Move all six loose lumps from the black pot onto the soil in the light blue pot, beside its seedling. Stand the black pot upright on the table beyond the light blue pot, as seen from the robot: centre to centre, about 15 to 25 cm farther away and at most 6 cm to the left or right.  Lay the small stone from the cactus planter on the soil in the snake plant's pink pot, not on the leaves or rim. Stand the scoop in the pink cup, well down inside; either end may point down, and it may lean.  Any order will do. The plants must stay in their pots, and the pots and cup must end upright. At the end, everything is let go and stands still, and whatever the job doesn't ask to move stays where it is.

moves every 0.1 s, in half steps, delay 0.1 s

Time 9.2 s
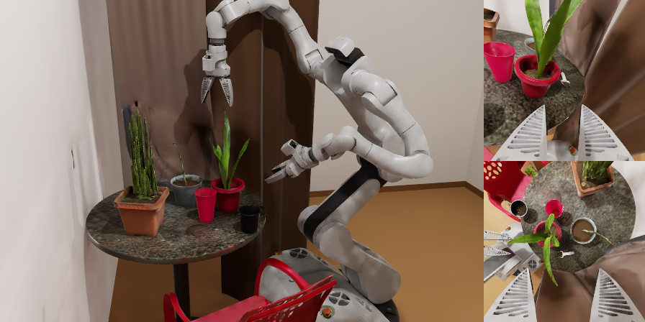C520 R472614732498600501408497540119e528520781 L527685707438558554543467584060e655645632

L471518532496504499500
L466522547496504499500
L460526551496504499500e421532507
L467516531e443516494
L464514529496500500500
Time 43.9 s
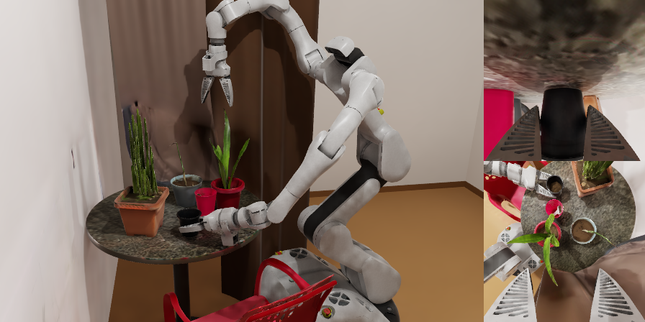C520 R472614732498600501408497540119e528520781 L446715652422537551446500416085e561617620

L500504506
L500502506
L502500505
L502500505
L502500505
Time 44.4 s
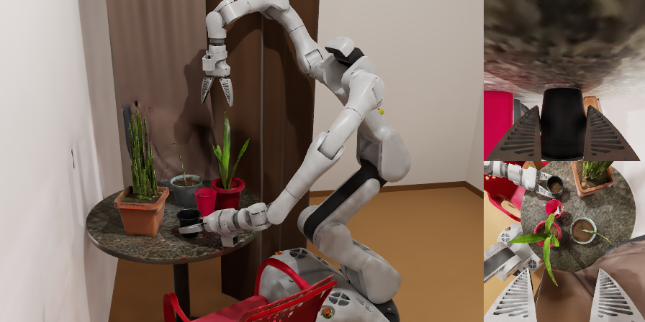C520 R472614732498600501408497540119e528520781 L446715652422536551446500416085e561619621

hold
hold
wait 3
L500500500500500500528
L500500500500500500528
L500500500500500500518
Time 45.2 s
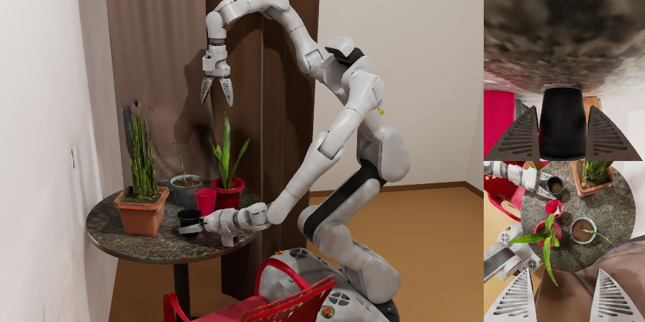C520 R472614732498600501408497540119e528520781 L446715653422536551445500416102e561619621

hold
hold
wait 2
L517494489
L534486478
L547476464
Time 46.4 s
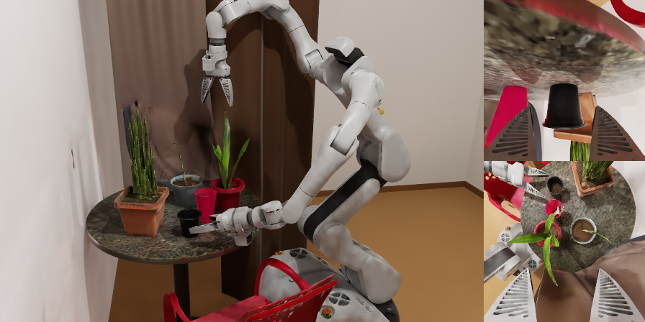C520 R472614732498600501408497540119e528520781 L459710645422536551445501416111e569609608

L528434425
L525426415
L528426412
L527426414
L529426415e561456467
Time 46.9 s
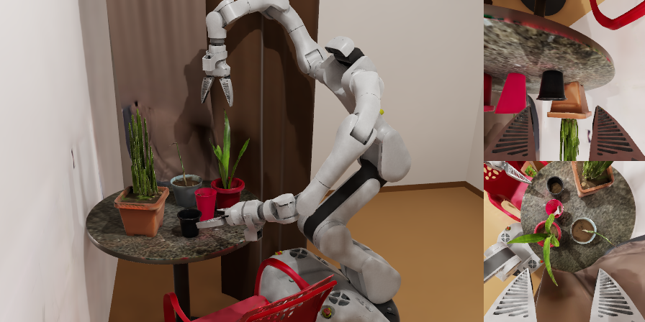C520 R472614732498600501408497540119e528520781 L467694627422536551445501416111e580597597

L524440430e552468474
L521458444
L512482473
L502490490
hold
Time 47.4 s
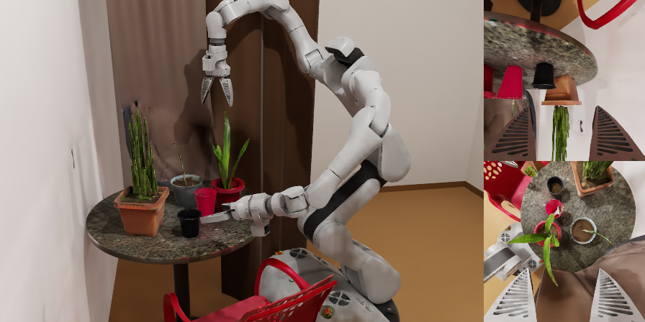C520 R472614732498600501408497540119e528520781 L472683614422536551446501416111e589590593

hold
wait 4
R496496492500500500460
R491494484500500500460
R489494483500500500460
R492496486500500500460e516482468
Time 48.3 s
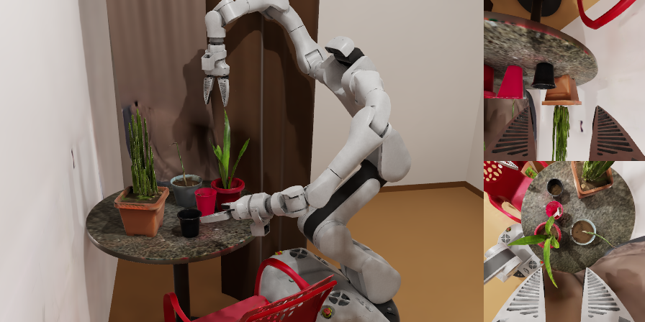C520 R471613730498600501408498540071e527519779 L472683614422536551445500416111e589590593

R492496486500500500460e519478465
R489488483501498503480
R491490484
R492496488
R493498491
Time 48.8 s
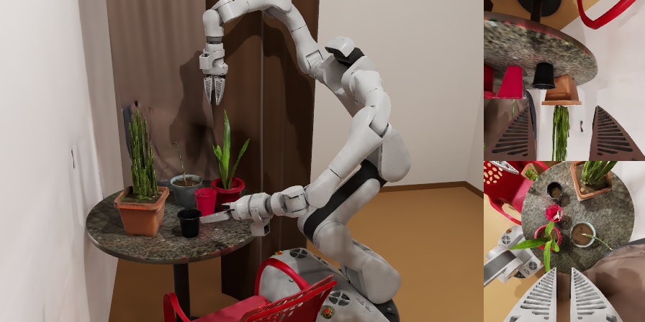C520 R469611727498600501408498540024e529517773 L472683614422536551445500416111e589590593

R495498492e504496482
R495498492e506494485
R495496490
R497496490
R496498492
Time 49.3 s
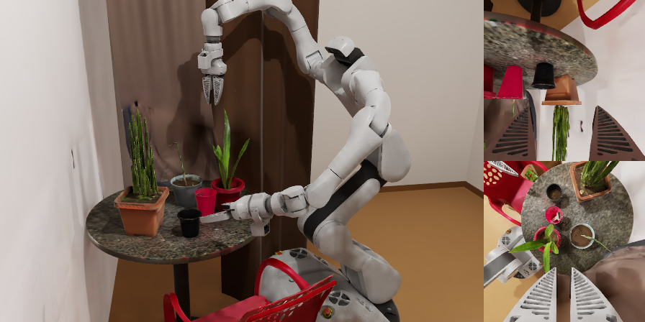C520 R468611725498600502408497540024e529517770 L472683614422536551445500416111e589590593

R496500494
R495500496
R497500497
R497498497
R497498497
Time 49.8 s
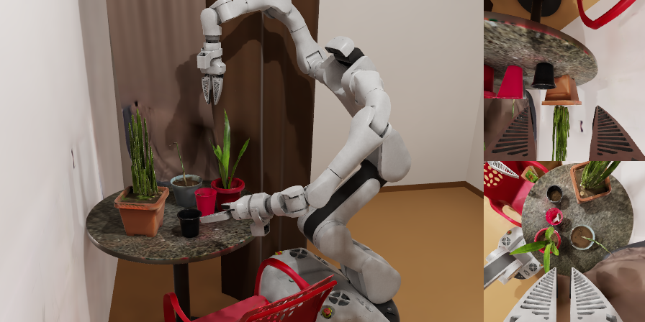C520 R468610724498600501408498540024e529517769 L472683614422536551445500416111e589590593

R495500496
R495500496
R497500497
R497500497
R497498497
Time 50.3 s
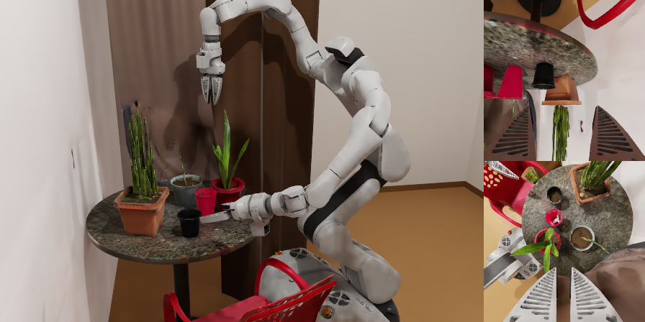C520 R467610723498600501408498540024e529518767 L472683614422536551445500416111e589590593

R497498497
R497500497
hold
hold
hold
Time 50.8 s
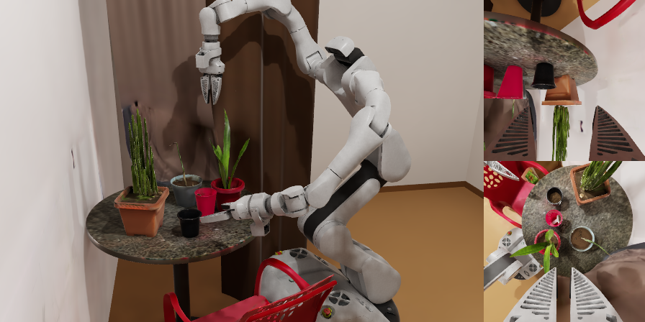C520 R466610722498600501408498540024e528518766 L472683614422536551445500416111e589590593

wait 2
R497504497500498500500e498502499
R495518485497494501500e494504498
R490540469496490500500e489510496
R488562451492486499500e480518491
R484580432487484500500e474524488
R482592415482484502500e473528488
R480602397477486504500e469532486
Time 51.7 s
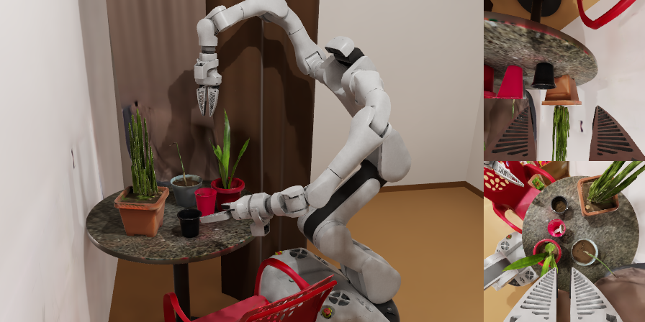C520 R463622710497600494405499531023e524522764 L472683614422536551445500416111e589590593

R478606381473490505500e465538485
R475604371469496508500e464542482
R471598366467504509500e464546482
R463590369464514510500e464548482
R452582382464524510500e466552483
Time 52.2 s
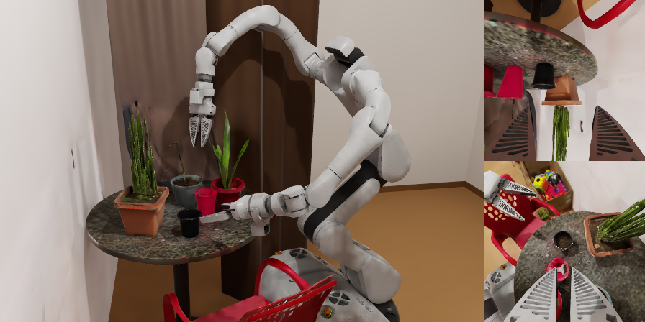C520 R455645678489594467404499529023e516532761 L472683614422536551445500416111e589590593

R442574404468534512500e468552484
R432570430472540511500e469554484
R427568460478546509500e471554485
R426568494483550506500e475552487
R430568523489552507500e479548488
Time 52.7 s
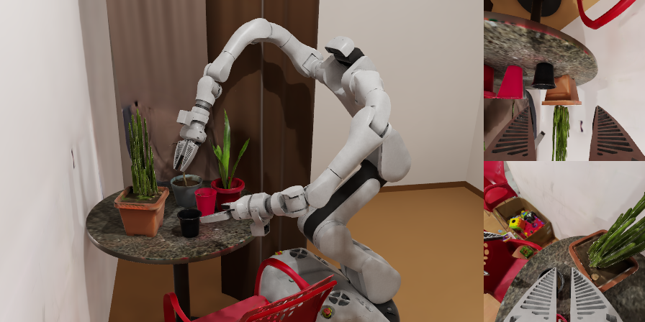C520 R437661660465581453420500560023e509544757 L472683614422536551445500416111e589590593

R438566546494550504500e483542489
R454562555497546503500e486538493
R465554560499538502500e489530494
R479542550502528501500e493522495
R489526534502518501500e495514496
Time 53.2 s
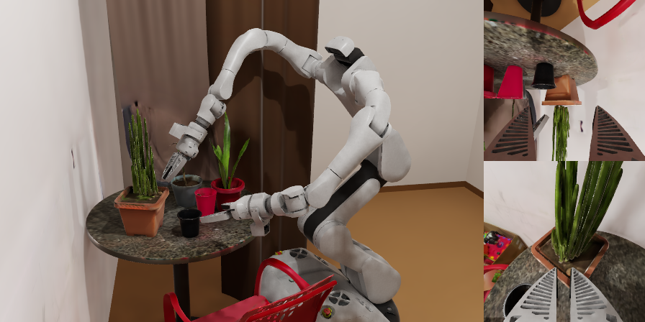C520 R423675671446577467448500586023e505553755 L472683614422536551445500416111e589590593

R499514515501508498500e498506499
R503506503
hold
hold
hold
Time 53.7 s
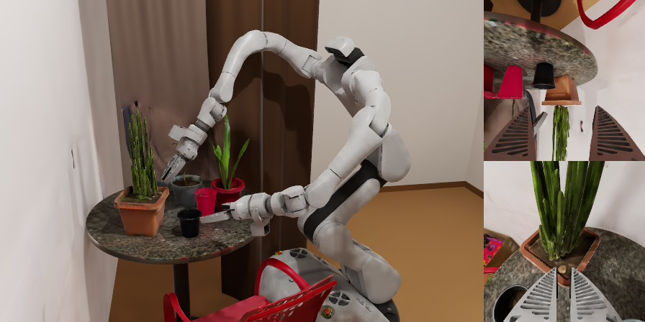C520 R422677674444577470453500588023e504554755 L472683614422536551445500416111e589590593

hold
hold
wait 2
R494506493500500500476
R487512489500500500476
R486516486500500500493e486540510
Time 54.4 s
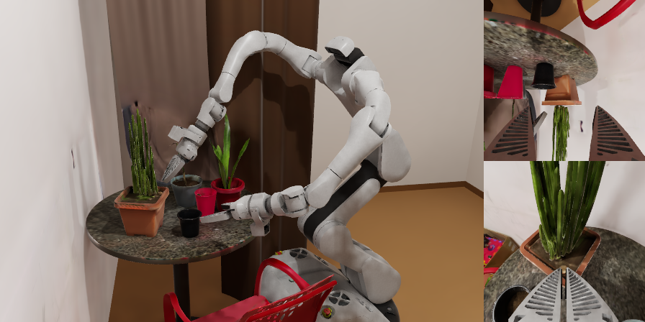C520 R421678673444578471453500588003e504555754 L472683614422536551445500416111e589590593

R488514487e483544517
R482518502
R488512504
R490510498
R491508495e490534516
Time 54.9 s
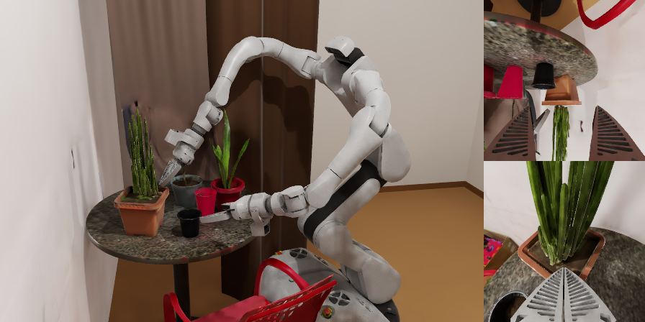C520 R419681671444578471454500589000e502563755 L472683614422536551445500416111e589590593

R491510495e489538519
R488516510
R489514507
R489508500
R494506498
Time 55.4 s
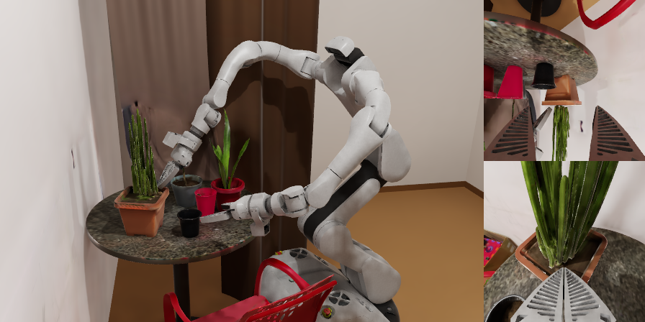C520 R417683670444578471454500589000e500569757 L472683614422536551445500416111e589590593

R497504497e497520509
R497506497e496520511
R492512510
R495508507
R495504502
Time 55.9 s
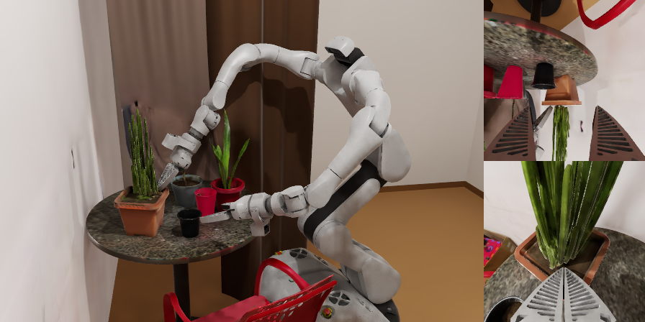C520 R416684669445578470453500588000e500572757 L472683614422536551445500416111e589590593

R496504500
R496504500
R498504499
R498504499
R498504499
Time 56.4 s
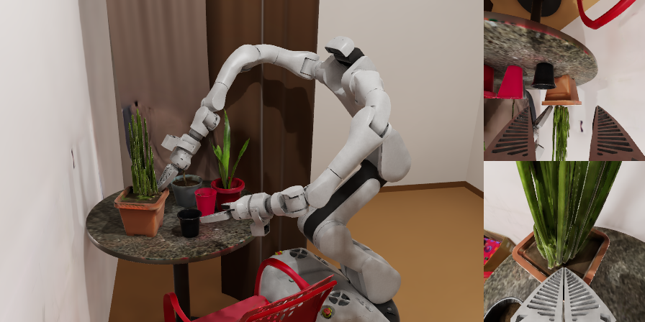C520 R416685669445578471454500589000e500573757 L472683614422536551445500416111e589590593

R498504499
R497504501e497512508
R497504501e497514508
R497508508
R497508508
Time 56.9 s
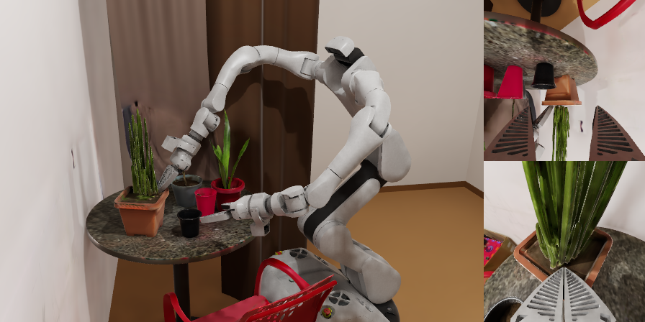C520 R416686668445578470453501588000e500575758 L472683614422536551445500416111e589590593

R497508508
R497508508
R499508508
R500508506
R500506506
R502506507
R502508507
R502508507
R502506507
R502506507
R502506507
R502508507
R502508507
R502506507
R497508509
R494510511
R491512512
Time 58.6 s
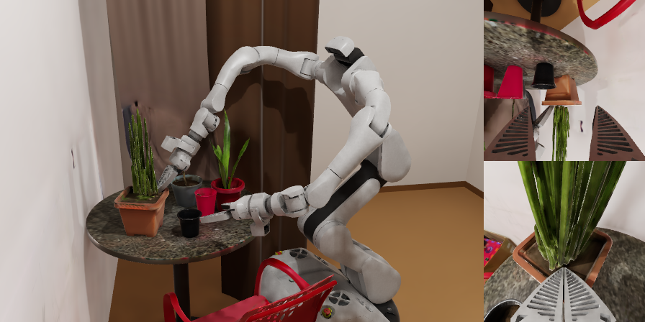C520 R415686668444577470453501588000e499576758 L472683614422536551445500416111e589590593

R493510512
R495510513
R494510515
R495510513
R498510512
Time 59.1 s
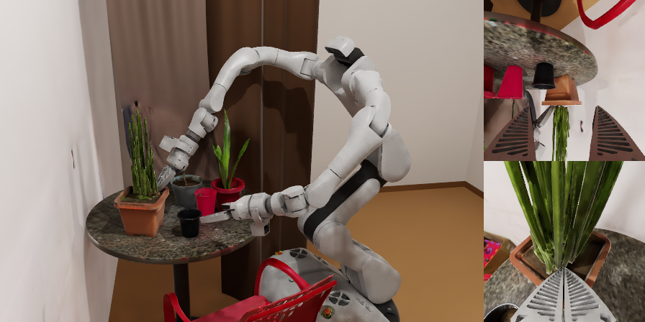C520 R413686668444577469453501588000e499576758 L472683614422536551445500416111e589590593

R500510511
R502508511
R502506511
R502504511
R500498511
R500494511
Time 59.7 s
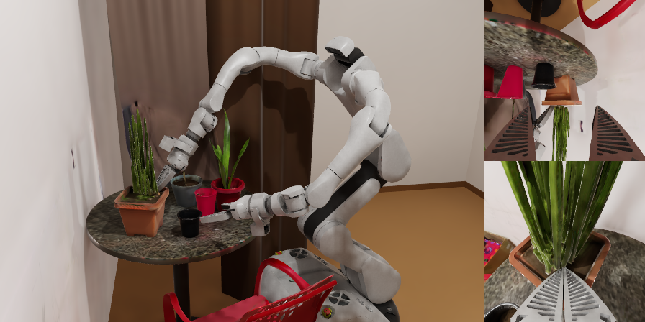C520 R413686669444577470453501588000e499576758 L472683614422536551445500416111e589590593

R499488508
R497482508
R497484508501500503524
R500490506499500502524
R498494506499500502518
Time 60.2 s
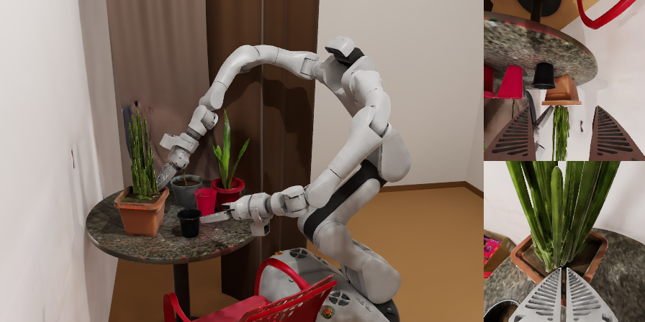C520 R414684670445578470453500588013e499574758 L472683614422536551445500416111e589590593

R495494507
R498494506
R498492506
R495492507
R493492506
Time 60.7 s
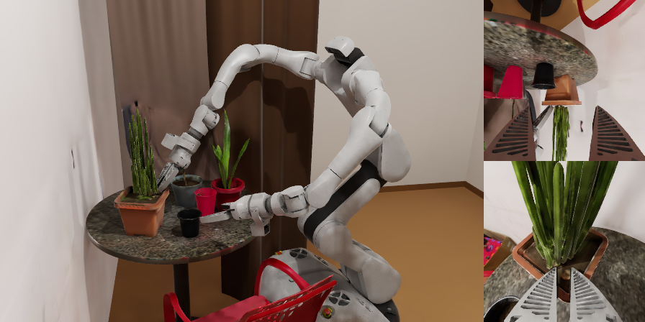C520 R416684670445578470453501588022e499573759 L472683614422536551445500416111e589590593

R493494506
R492494504
R492494504
R492494504
R492496504
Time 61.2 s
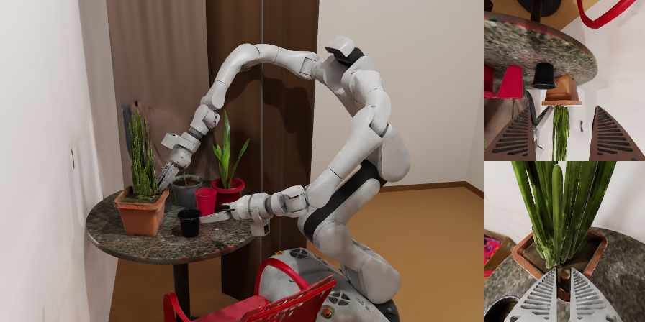C520 R416684671445578470453500588022e499573760 L472683614422536551445500416111e589590593

R497498503
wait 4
R500504500
R498508499
R498512499
R501514498
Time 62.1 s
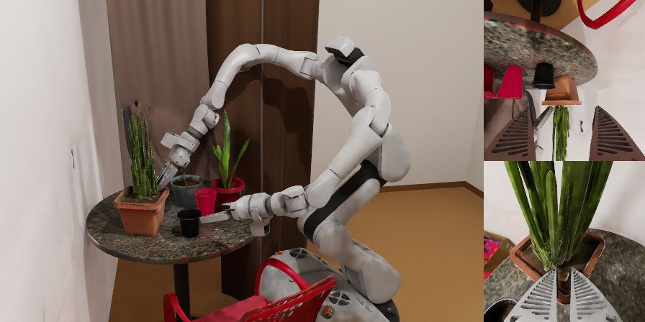C520 R414684671444577470453500588022e499573760 L472683614422536551445500416111e589590593

R501512496
R501510496
R501510496
R503510497
R503510499
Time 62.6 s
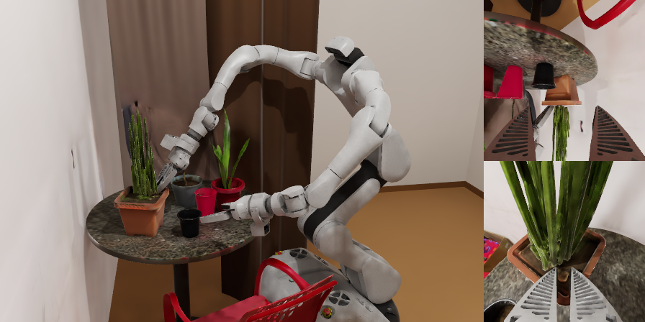C520 R414685671444577470453500588022e499575759 L472683614422536551445500416111e589590593

R501510498
R501508496
R503508497
R503510497
R503510497
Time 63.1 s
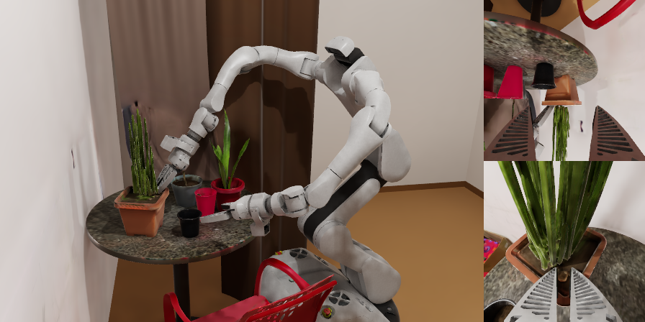C520 R414687671444577470453500588022e499575759 L472683614422536551445500416111e589590593

R503510497
R503510497
R503510497
R503510497
R503508499
